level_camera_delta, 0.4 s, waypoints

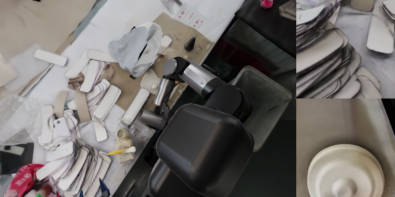R 28 1014 11, 1 100 0, 50 0 -87, 89. L -280 793 -311, -42 59 69, 83 -4 55, 101. Camera 1037, 0 99 16, 100 0 0

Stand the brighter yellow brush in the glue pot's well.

R501457499499500501493
